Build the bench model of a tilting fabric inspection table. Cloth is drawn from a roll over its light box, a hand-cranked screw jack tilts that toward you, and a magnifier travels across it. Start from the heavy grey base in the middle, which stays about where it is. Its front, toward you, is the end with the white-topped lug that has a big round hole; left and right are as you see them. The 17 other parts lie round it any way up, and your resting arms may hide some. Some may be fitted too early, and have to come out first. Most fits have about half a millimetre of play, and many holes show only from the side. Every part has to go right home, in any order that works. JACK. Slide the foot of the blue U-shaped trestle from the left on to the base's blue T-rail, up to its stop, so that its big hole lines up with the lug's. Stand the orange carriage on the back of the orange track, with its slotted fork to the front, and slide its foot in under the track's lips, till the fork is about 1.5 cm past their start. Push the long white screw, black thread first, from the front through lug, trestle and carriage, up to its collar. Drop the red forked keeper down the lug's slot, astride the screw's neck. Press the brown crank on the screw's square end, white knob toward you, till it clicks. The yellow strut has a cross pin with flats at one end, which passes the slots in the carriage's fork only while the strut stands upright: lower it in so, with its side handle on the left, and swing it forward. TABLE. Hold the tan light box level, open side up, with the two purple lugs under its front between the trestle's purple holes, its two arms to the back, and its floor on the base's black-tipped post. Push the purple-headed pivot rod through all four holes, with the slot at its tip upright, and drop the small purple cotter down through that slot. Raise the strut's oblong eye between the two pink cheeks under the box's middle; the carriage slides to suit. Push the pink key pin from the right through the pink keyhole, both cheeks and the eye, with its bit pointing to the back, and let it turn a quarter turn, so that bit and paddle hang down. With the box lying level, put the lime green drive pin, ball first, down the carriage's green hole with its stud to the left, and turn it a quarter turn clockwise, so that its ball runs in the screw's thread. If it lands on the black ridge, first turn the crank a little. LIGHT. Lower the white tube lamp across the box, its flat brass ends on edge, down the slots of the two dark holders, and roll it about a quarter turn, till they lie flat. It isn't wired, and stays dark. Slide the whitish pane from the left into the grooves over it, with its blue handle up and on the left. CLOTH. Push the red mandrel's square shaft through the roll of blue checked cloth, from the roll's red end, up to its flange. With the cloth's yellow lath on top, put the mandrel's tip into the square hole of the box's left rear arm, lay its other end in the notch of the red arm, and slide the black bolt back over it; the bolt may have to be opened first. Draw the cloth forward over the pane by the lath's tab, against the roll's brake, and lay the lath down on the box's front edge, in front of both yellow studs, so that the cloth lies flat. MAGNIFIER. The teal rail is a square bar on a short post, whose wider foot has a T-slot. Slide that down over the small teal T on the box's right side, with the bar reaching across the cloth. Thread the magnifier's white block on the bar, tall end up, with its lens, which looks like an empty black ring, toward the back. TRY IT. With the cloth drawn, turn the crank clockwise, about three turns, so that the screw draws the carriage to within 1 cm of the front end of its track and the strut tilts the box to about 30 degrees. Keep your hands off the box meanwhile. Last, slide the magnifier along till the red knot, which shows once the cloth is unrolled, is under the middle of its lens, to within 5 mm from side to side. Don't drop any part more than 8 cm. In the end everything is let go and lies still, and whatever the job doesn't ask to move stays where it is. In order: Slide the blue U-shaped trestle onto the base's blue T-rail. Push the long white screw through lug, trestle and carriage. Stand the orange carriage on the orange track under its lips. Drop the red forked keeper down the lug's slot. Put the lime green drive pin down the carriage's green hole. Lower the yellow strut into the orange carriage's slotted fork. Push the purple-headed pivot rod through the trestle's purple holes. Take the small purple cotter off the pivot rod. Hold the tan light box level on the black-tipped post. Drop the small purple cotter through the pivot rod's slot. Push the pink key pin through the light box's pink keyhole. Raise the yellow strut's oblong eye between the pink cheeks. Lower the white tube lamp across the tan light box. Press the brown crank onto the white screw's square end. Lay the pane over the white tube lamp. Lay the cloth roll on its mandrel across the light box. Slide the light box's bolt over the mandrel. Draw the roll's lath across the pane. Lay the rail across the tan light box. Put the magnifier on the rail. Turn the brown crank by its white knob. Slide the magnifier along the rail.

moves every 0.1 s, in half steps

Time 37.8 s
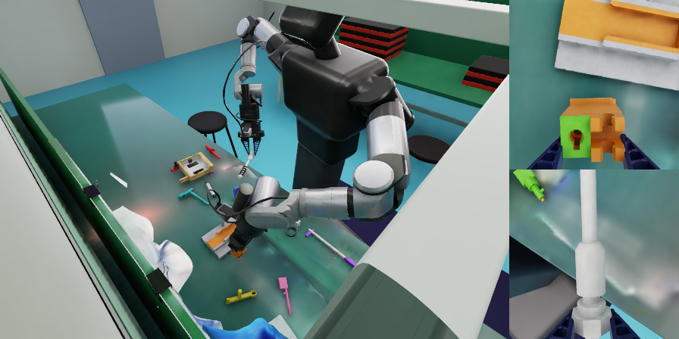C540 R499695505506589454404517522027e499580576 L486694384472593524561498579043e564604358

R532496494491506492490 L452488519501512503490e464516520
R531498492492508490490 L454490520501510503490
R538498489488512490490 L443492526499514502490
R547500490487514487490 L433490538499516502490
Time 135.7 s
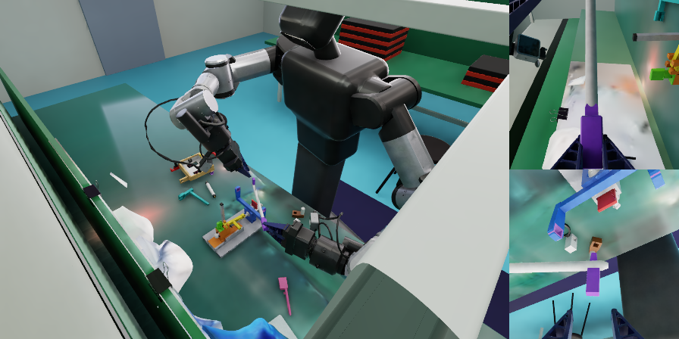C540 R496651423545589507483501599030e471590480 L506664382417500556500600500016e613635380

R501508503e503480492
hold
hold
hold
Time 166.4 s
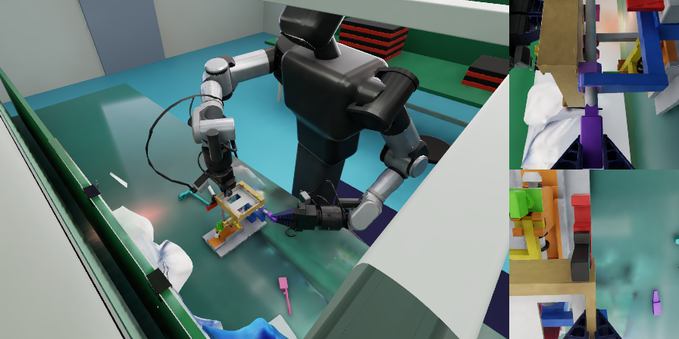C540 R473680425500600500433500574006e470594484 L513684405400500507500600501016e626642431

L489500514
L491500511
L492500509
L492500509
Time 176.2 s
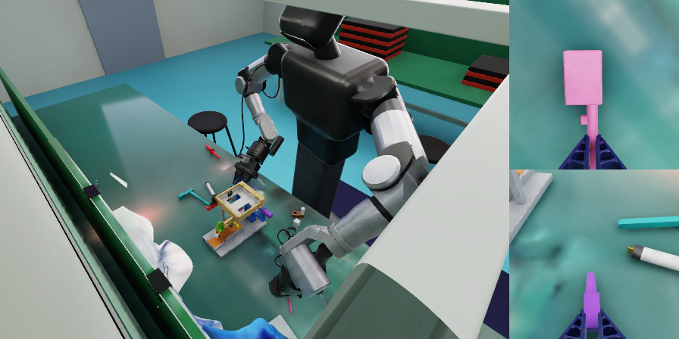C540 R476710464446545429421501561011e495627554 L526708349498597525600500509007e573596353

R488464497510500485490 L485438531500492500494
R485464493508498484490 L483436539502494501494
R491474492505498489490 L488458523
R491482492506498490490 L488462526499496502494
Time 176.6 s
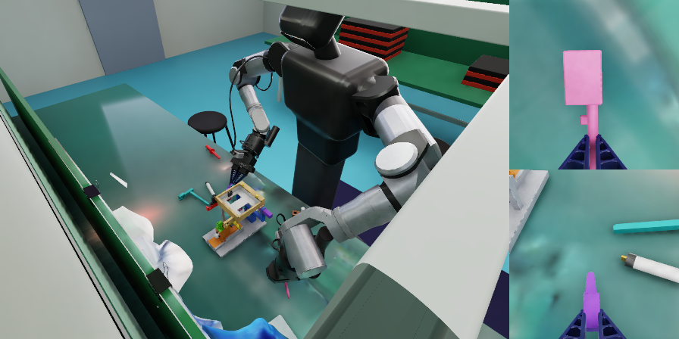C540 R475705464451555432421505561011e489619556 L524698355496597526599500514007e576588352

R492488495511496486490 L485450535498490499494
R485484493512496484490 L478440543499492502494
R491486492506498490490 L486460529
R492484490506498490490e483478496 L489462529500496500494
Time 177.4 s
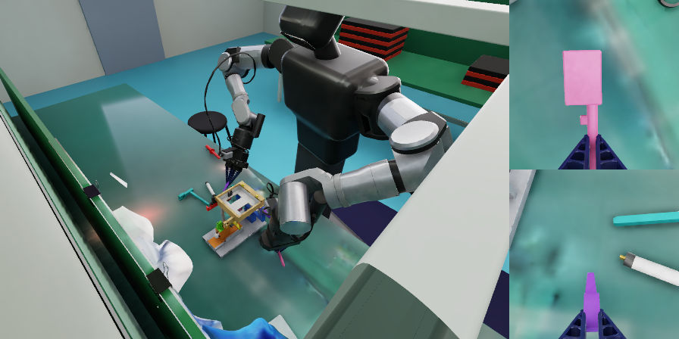C540 R472702463467575443421511560011e477606551 L518680370494597525596499527007e578577352

R495486492514498485490 L483448534499490502494
R490480486514498485490 L478440543501492503494
R490484489507498493490 L485460528
R491486487508498491490 L485460528499494502494
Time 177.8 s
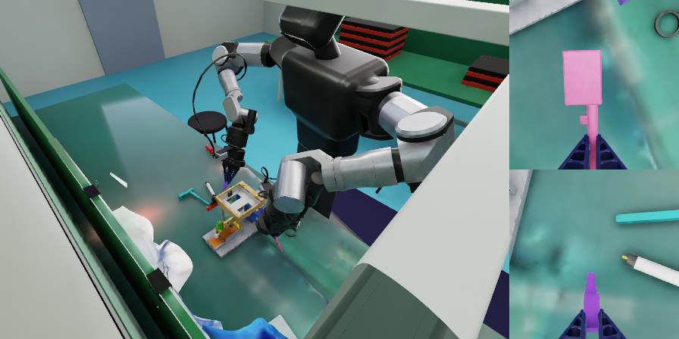C540 R471699462476583450421514560011e472599546 L515671377492597524594500533007e578573352

R496486491514500485490 L484448537500490500494
R488476481515500488490e478474464 L478438543499492502494
R492486486510500492490e488488478 L485460528499494502494
R490482482509500494490 L485460528499494502494
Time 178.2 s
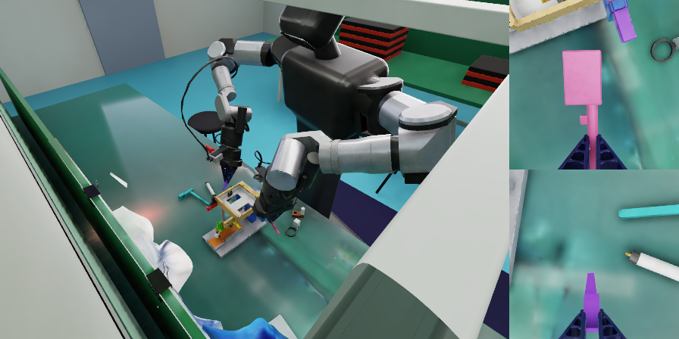C540 R471697460484590459423515562011e468595540 L513662384490597524592499540007e577569353

R497482486515500488490 L484450537498490499494
R494476480515500488490 L478440545499492502494
R492484486510502492490 L486460529
R494482484511502493490 L486460529499496502494
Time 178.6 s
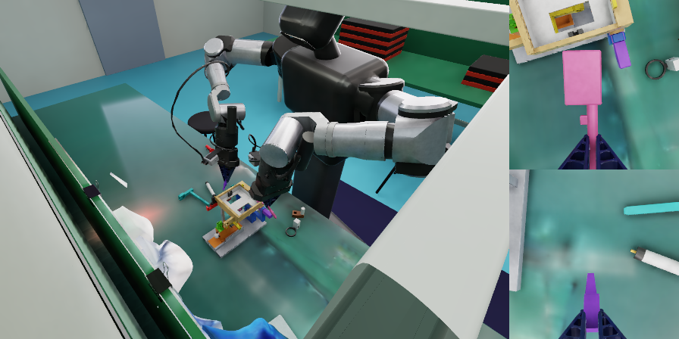C540 R471693458492594468425515564011e465590532 L510653391489597523589499546007e574566355

R497478486516502489490 L484448537499490502494
R494472480516502489490 L478440545499492502494
R492480486510502495490 L486460529
R495472482515502491490 L491482511
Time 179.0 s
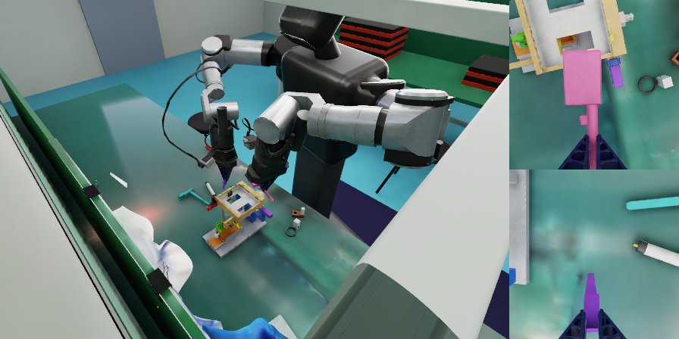C540 R471689456500598480427513567011e463588523 L507644398488597522586499550007e571563356

R502462485525504483490 L496494500
R496452473527504484490e496500429 L498496499
R498454480530504483490e501506425 L498496499
R503456476528504482490 L498496499
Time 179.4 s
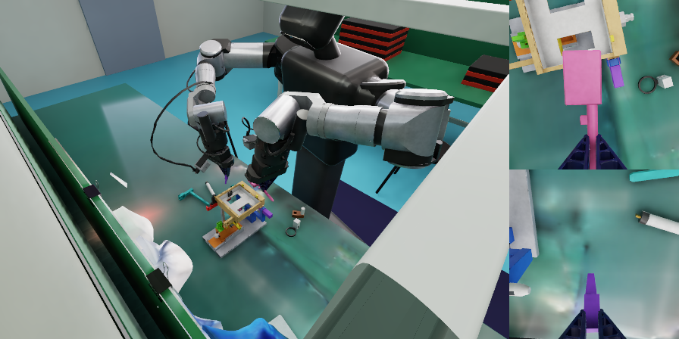C540 R473680453514599502430508571011e462588509 L507644398488597522586499550007e571563356

R506456475528504482490 L498496499
R514458471529504480490
R517462466525504483490
R511476476515504491490
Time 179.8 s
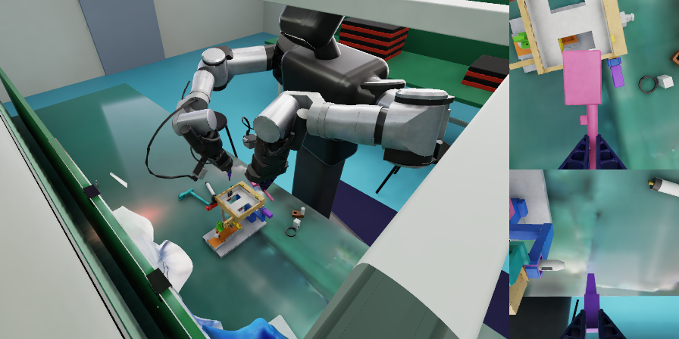C540 R476673448526594521432503573011e466589491 L507644398488597522587500550007e571563356

R511492479508502495490
R517500477508502495490
R518500479507502497490
R512500484504502498490
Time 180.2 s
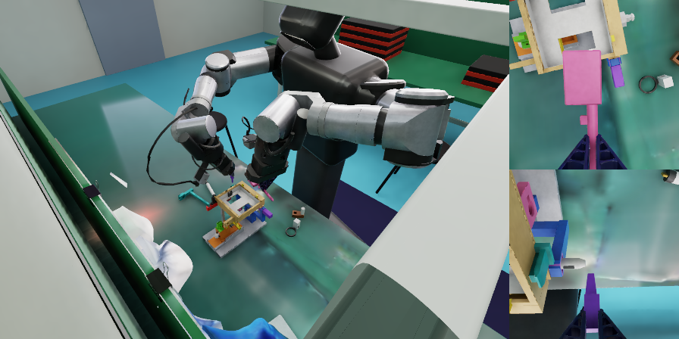C540 R480672445529592525433501574011e470590483 L507644398488597522586500550007e571563356

R511498486
R510498488504500498490
R509498489e513490475
R508500491e510488480
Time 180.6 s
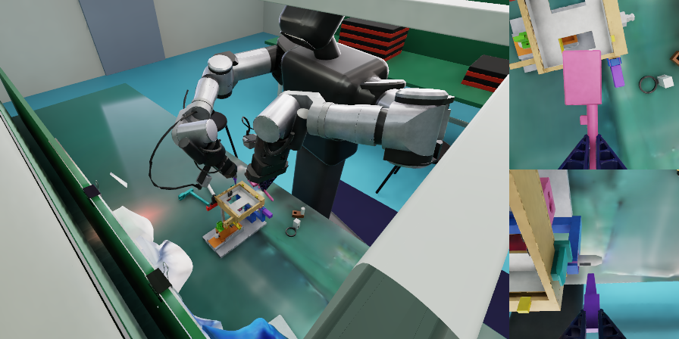C540 R482672442531591527433501574011e472590479 L507644398488597522586500550007e571563356

R502500494502500501490
R508500491504500498490
R507500493
R502500497
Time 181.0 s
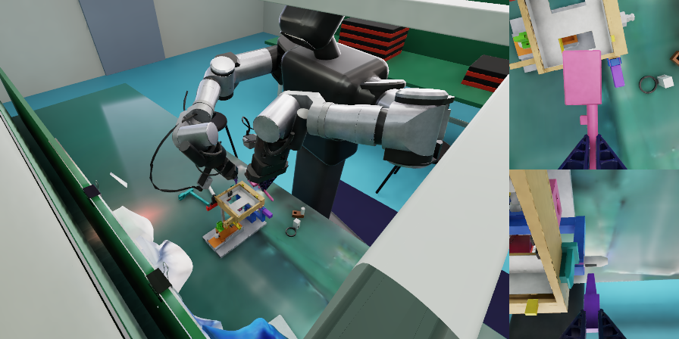C540 R483672441532590528433500574011e474590476 L507644398488597522586500550007e571563356

hold
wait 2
R499504497
R499508497501500503490
R498510499
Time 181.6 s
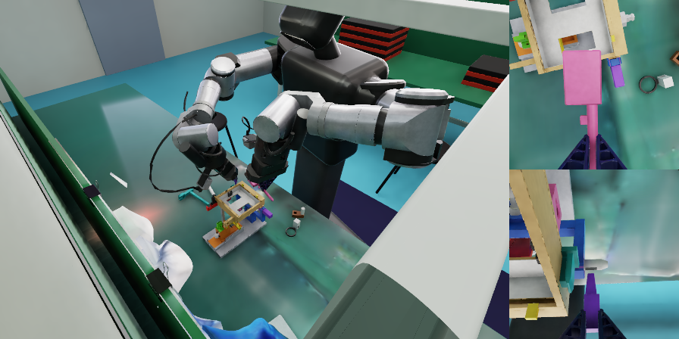C540 R483673441531591529433500574011e474591476 L507644398488597522586500550007e571563356

R500506500
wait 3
R500504500
R500508500
R500510500
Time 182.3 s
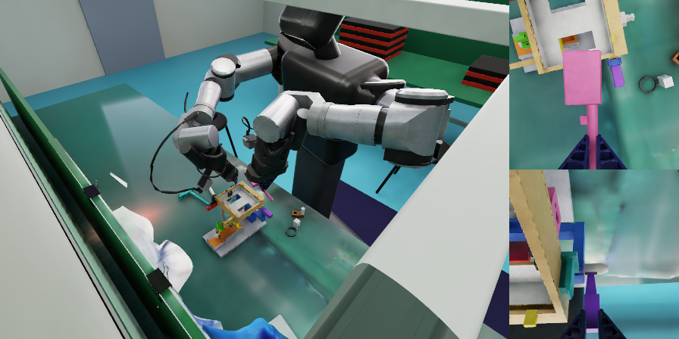C540 R483674441531591529433499574011e474591476 L507644398488597522586500550007e571563356

R498510499
R500506500
hold
Re503492495
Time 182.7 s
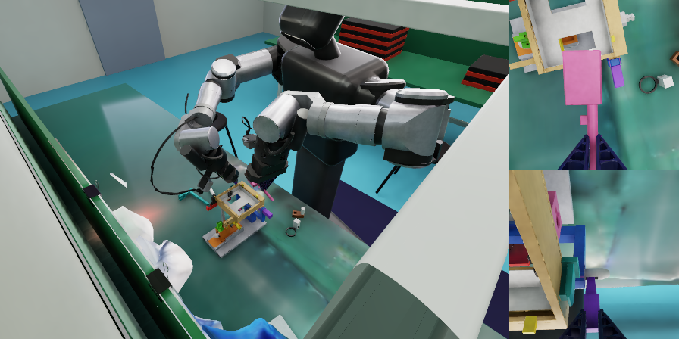C540 R483675441531591529433499574011e474592475 L507644398488597522586500550007e571563356

Re503492495
R494498501
hold
hold
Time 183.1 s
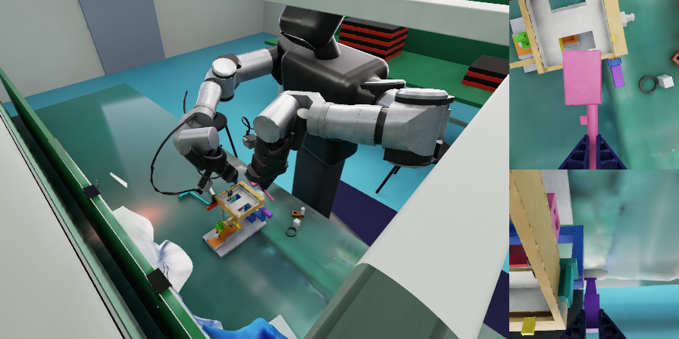C540 R483675441530591529433499574011e475591475 L507644398488597522586500550007e571563356

hold
hold
hold
hold
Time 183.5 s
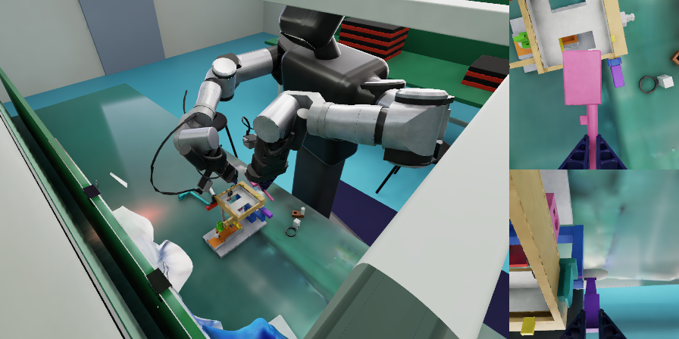C540 R482675441531591529433499574011e475591475 L507644398488597522586500550007e571563356

hold
R500504500502498501490
R500510500
R503510499499498502490
R502512501
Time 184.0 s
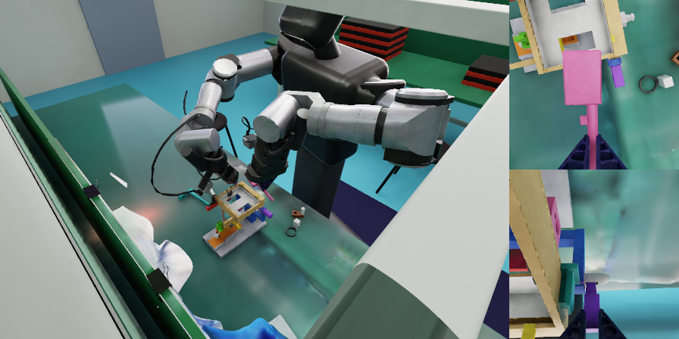C540 R483677441530591529432499573011e475591474 L507644398488597522586500550007e571563356

R501512503
R501512503501500503490
R502508501
hold
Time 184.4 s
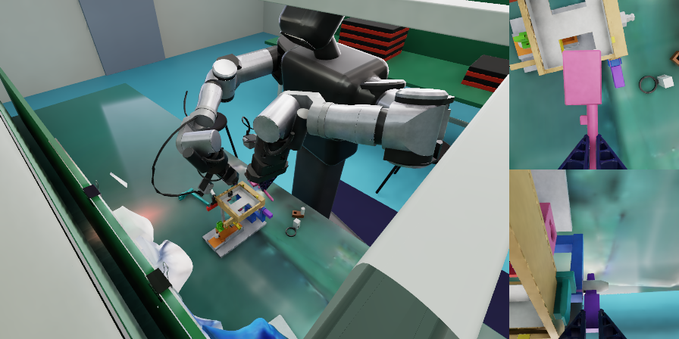C540 R483678441529591529432498574011e475592475 L507644398488597522586500550007e571563356

hold
hold
R500502500500500500514
hold
hold
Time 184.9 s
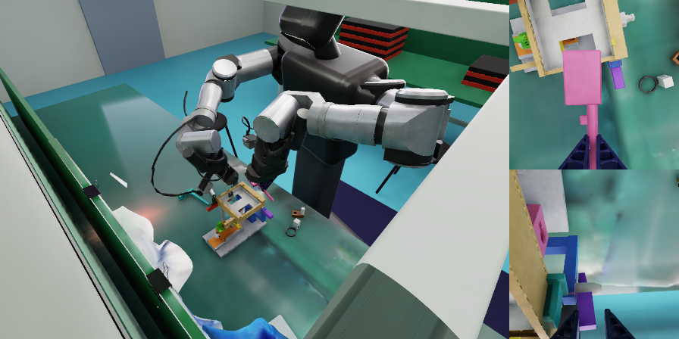C540 R482678441528591529432497574021e475592475 L507644398488597522586500550007e571563356

R504500498499500497493
R505500496499500497492
R504500498500500500495
hold
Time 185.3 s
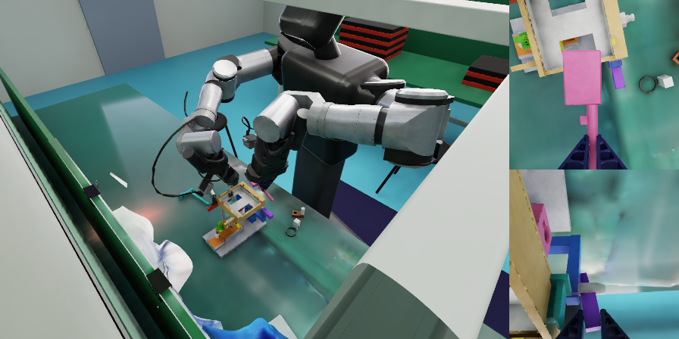C540 R483679441529591529432498574014e475592475 L507644398488597522586500550007e571563356

hold
hold
hold
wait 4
R496482500
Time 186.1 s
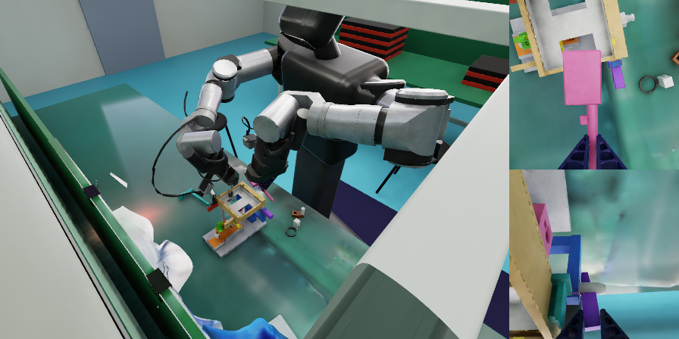C540 R482678441528591529432498573014e475591475 L507644398488597522586500550007e571563356

R491466499
R482456495492492502516
R475454494486484503516
R475466494480478506509
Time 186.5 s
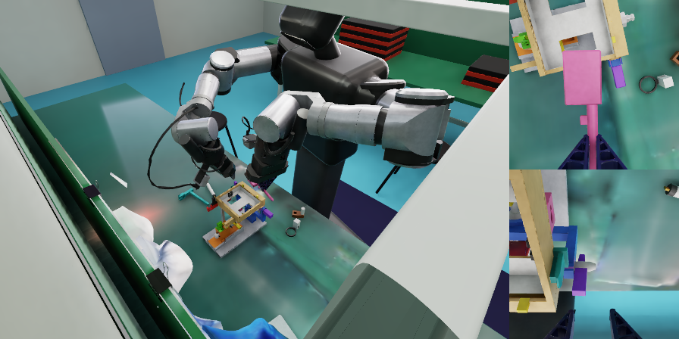C540 R479670441526593526428500570028e472586477 L507644398488597522586500550007e571563356

R482482495476474511500
R488488500475472513500
R491486499475472513500
R492486502475474513500
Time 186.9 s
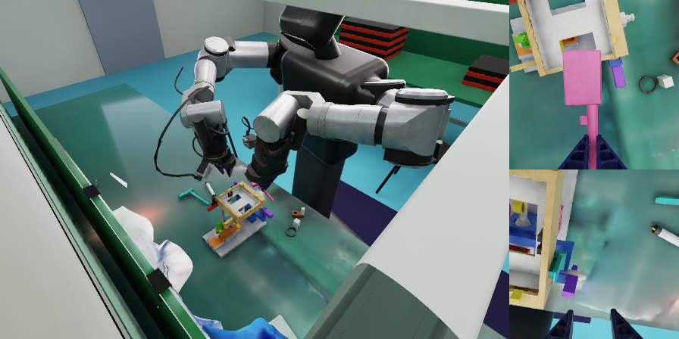C540 R474667440512599510415505553029e467578490 L507644398488597522586500550007e571563356

R494488501475474513500
R496488502475474513500
R497488505475472513500
R497490505475472513500
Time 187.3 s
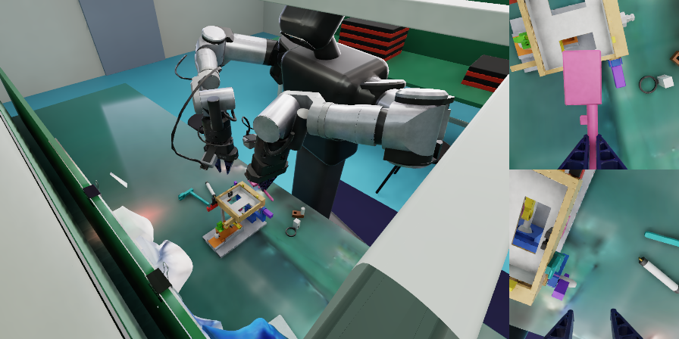C540 R472664440501600493406504534029e464573502 L507644398488597522586500550007e571563356

R498492506474474512500
R497494508475474510500
R497494508476474511500
R498496506475476513500
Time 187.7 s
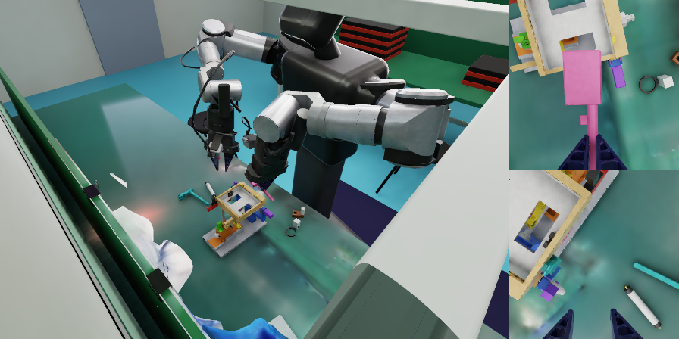C540 R470663440495596473401499516029e463571516 L507644398488597522586500550007e571563356

R499496509475476513500e502514572
R500498512475476513500e506518573
R500498507475476513500
R499500509477476514500 L490500515500498500494
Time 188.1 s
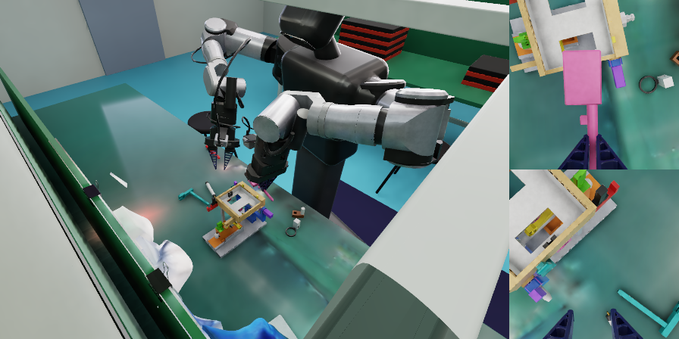C540 R469662441491588454401489499029e465573530 L507644398488597522586500551007e570563357

R498500511477476514500 L480500532
R501502510478478512500 L471500550
R501502510481482512500 L464498557
R502504508486486510500 L469498549
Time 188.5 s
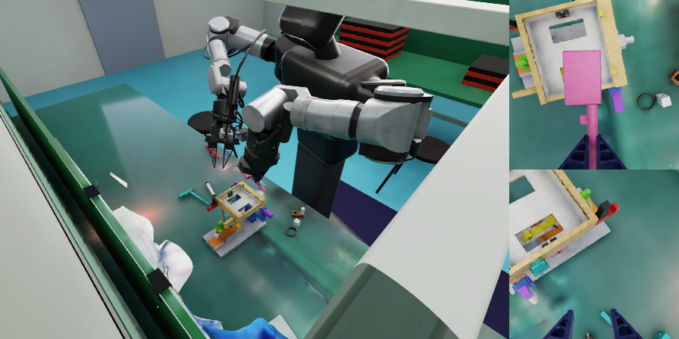C540 R468661442491579439403478486029e468575542 L501644408488597522586499551007e561563360

R500504507486486510500 L469498549
R498502506483484513500 L464500557
R499504509486488510500 L471500550
R502504508486488510500 L470498547
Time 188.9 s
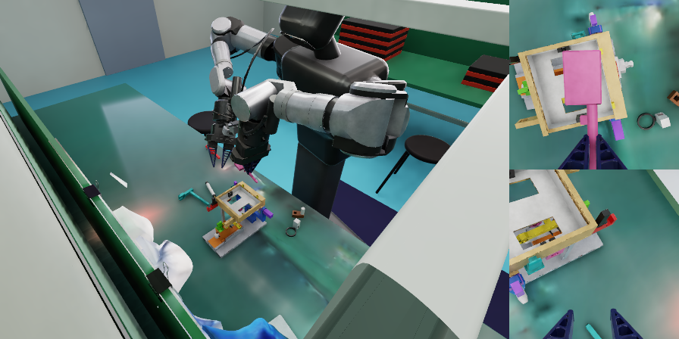C540 R467661443491570430408467479029e471577548 L495644419488597522586499551007e551563365

R498502506483486515500 L464498557
R500504507487488513500 L469498549
R503502507486486515500 L486500522
R500498504480484520500 L496500502
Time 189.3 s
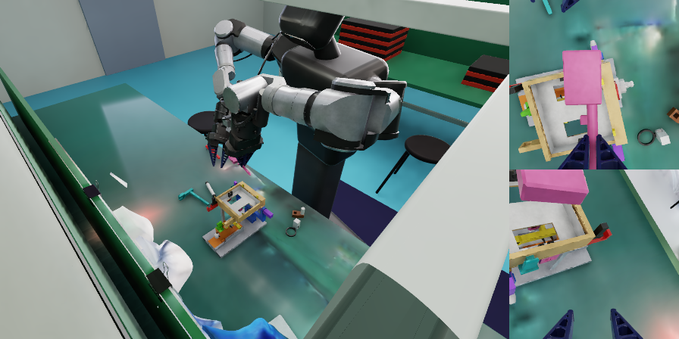C540 R467660443491560420416452474029e475581555 L490644426488597522586500551007e545564370

R499502509481486523500e533548545
R501502510481486526500
R504498505481486526500
R506498506481488526500
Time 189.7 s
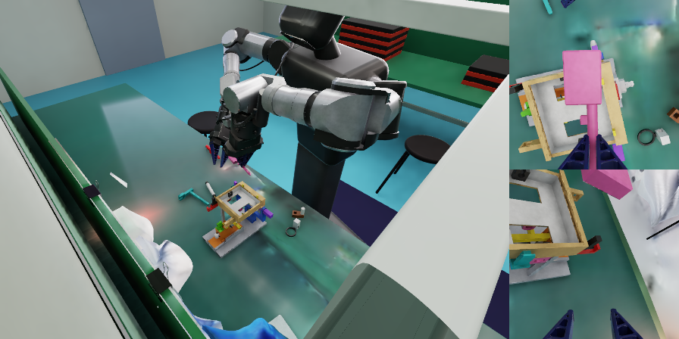C540 R467660444490545411431432473029e483592563 L490644426488597522586500551007e545564370

R510492506480490528500
R511490509481490526500
R515486507482492529500
R514484509481494530500
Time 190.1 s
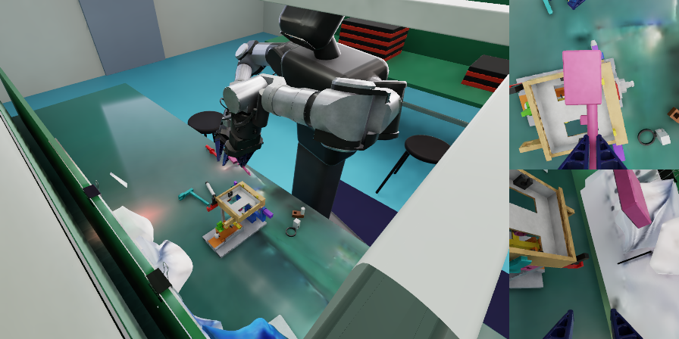C540 R471657445490529405451415479029e499608570 L490644426487597522586500551007e545564370

R521480508482492529500
R520478510483494530500
R525472509481494530500
R528470508481494530500
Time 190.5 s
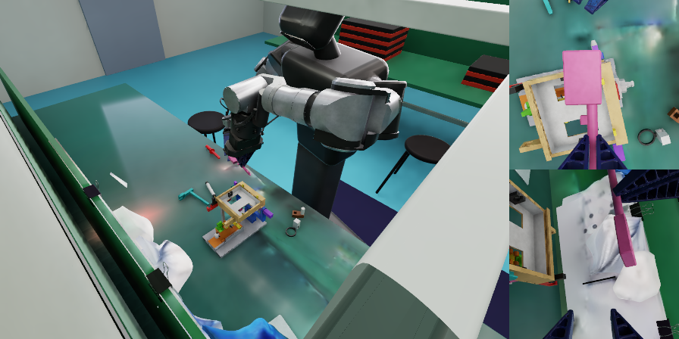C540 R477651446491513401473404489029e519622571 L490644426487597522586500551007e545564370

R525472509485498528500e573532490
R525474506489498524500e555518492
R524478503491496518500
R517484496493498515500
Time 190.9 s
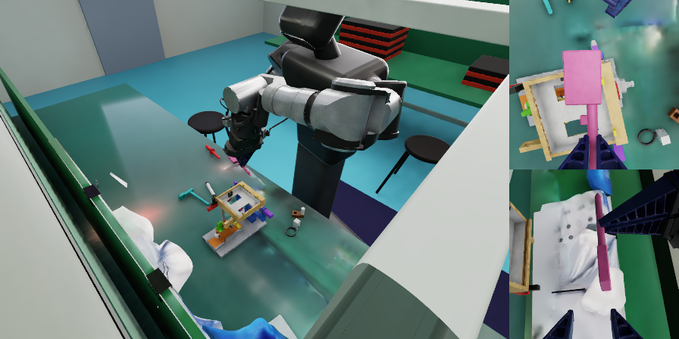C540 R482646446492504400490401497029e530627568 L490644426487597522586500551007e545564370

R509492489496500510500
R509492486497500508500
R508490488497500508500
R508492491
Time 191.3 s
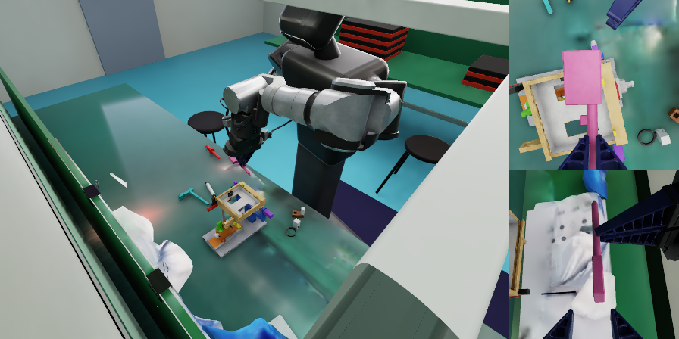C540 R483644444492502400496400499029e532629567 L490644426487597522586500551007e545564370

R505494492500500504500
R505494492498498506500
R505492492497498505500
R504496493
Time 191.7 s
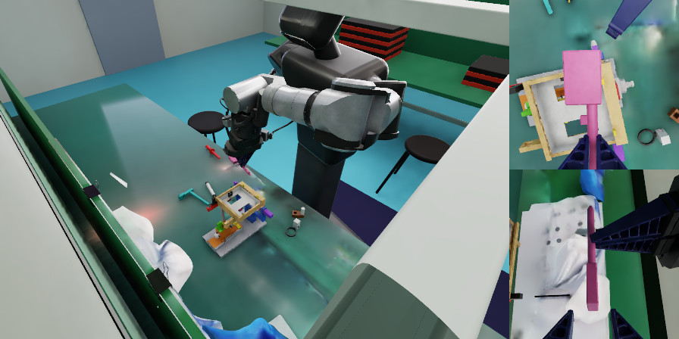C540 R484643443493500400499400500029e532630566 L490644426487597522586500551007e545564370

R503498495
R501500498
hold
hold
R501500484
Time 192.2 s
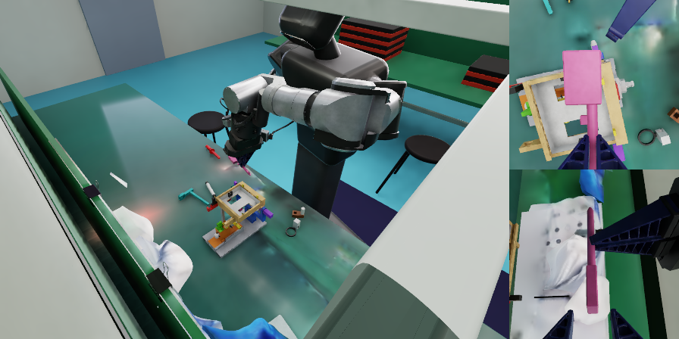C540 R484643442493500400499400500029e532631565 L490644426487597522586500551007e545564370

R499500471501500503500
R499498471
R500500486
R499500487
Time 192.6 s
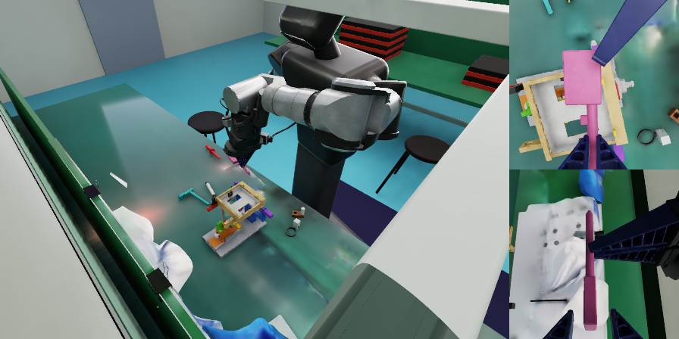C540 R484643437493500400500400500029e528632564 L490644426487597522586500551007e545564370

R498502485
R500502486
R500502488
R499502490
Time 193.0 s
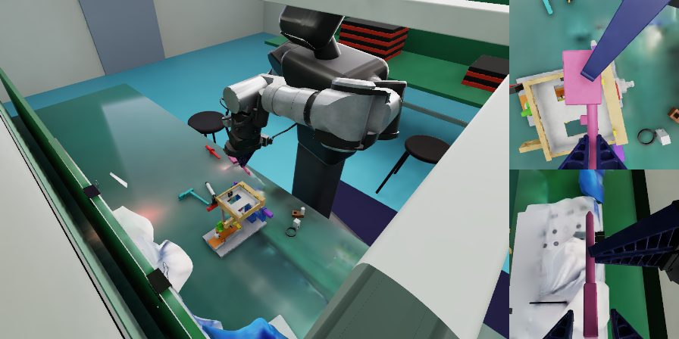C540 R484643434493500400500400500029e526633562 L490644426487597522586500551007e545564370

R499502490
R499502490
R501500491
R500502496500500500470
